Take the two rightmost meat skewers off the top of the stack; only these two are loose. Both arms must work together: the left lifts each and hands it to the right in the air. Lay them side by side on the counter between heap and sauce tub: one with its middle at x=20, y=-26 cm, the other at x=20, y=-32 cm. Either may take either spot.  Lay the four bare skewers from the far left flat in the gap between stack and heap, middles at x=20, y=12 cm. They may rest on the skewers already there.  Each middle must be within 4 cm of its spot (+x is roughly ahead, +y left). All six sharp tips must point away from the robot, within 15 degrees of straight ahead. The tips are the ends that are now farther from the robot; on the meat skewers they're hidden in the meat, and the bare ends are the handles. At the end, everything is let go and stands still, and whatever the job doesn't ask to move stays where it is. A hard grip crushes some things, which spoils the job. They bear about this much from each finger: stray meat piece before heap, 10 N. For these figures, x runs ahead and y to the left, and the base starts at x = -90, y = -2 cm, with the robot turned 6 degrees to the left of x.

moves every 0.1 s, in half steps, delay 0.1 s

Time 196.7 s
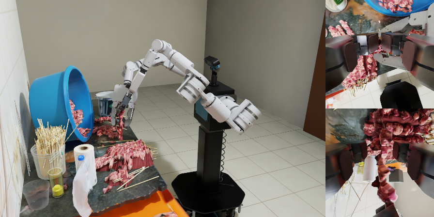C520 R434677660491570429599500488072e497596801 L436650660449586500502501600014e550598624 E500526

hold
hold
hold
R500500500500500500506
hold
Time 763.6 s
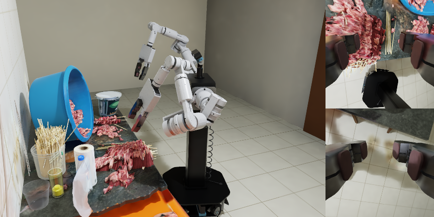C520 R448650860466594493446487583072e546578912 L456665639453586520476466591101e530633570 E500530

hold
hold
hold
R500500500500500500505
hold
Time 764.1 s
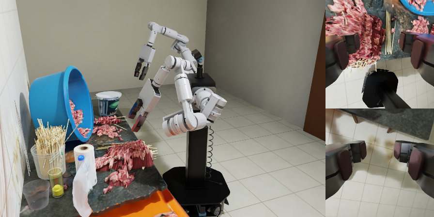C520 R448650860466594493446487583072e546578912 L456665639453586520476466591101e530633570 E500530

hold
hold
hold
hold
hold
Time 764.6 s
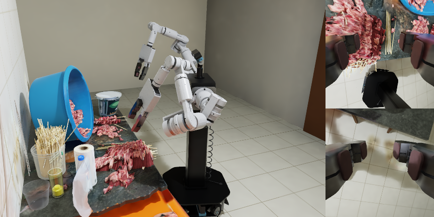C520 R448650860466594493446487583067e546578912 L456665639453586520476466591101e530633570 E500530

R500500500500500500505
hold
hold
hold
R500500500500500500505
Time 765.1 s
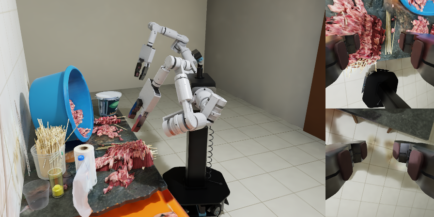C520 R448650860466594493446487583073e546578912 L456665639453586520476466591101e530633570 E500530

hold
hold
hold
hold
hold
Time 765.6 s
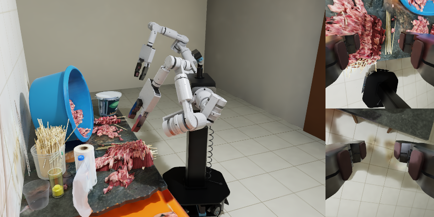C520 R448650860466594493446487583071e546578912 L456665639453586520476466591101e530633570 E500530

hold
R500500500500500500505
hold
hold
hold
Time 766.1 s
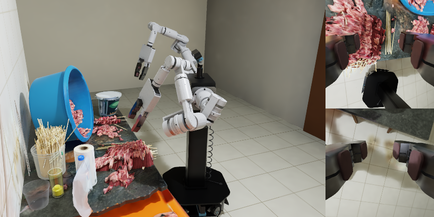C520 R448650860466594493446487583068e546578912 L456665639453586520476466591101e530633570 E500530

R500500500500500500505
R498500500
hold
hold
hold
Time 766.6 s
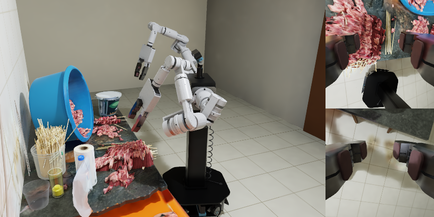C520 R448650860466594493446487583073e546578912 L456665639453586520476466591101e530633570 E500530

hold
hold
R500498500500500500505
hold
hold
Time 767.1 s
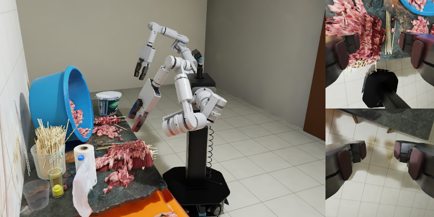C520 R447650860466594493446487583070e546578912 L456665639453586520476466591101e530633570 E500530

hold
R500500500500500500505
hold
hold
hold
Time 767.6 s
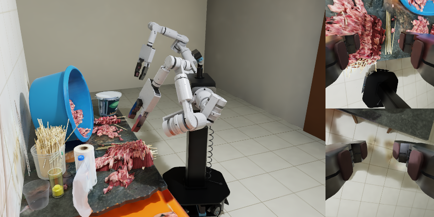C520 R447650860466594493446487583068e546578912 L456665639453586520476466591101e530633570 E500530

R500500500500500500505
hold
hold
hold
hold
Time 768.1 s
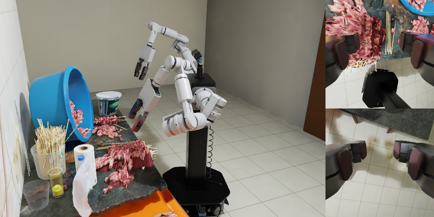C520 R447650860466594493446487583073e546578912 L456665639453586520476466591101e530633570 E500530

hold
hold
R500500500500500500506
hold
hold
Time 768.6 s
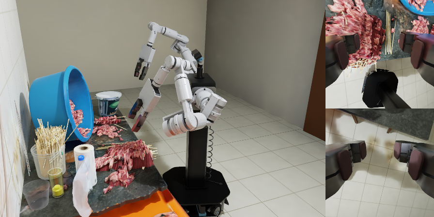C520 R447650860466594493446487583068e546578912 L456665639453586520476466591101e530633570 E500530

hold
hold
hold
hold
R500500500500500500505
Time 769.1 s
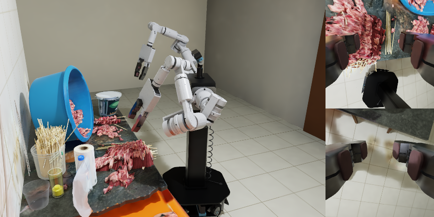C520 R447650860466594493446487583072e546578912 L456665639453586520476466591101e530633570 E500530

hold
hold
R500500500500500500532
R500500500500500500536
R500500500500500500510
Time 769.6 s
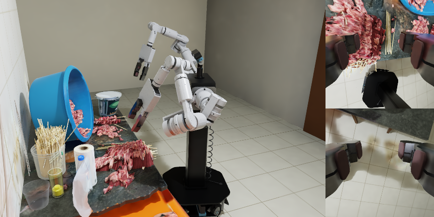C520 R447650860466594493446487583101e546578912 L456665639453586520476466591101e530633570 E500530

hold
hold
hold
hold
hold
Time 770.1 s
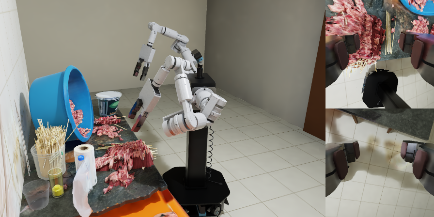C520 R447650860466594493446487583101e546578912 L456665639453586520476466591101e530633570 E500530

hold
hold
hold
hold
hold
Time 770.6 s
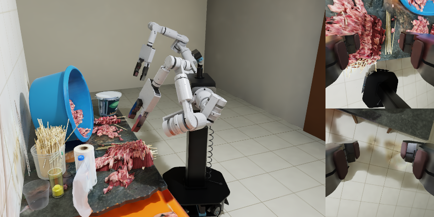C520 R447650860466594493446487583101e546578912 L456665639453586520476466591101e530633570 E500530

hold
hold
hold
hold
hold
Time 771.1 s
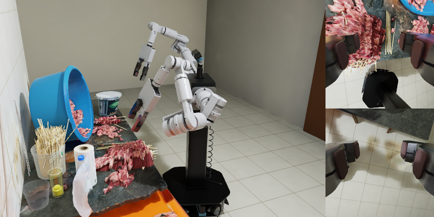C520 R447650860466594493446487583101e546578912 L456665639453586520476466591101e530633570 E500530

done
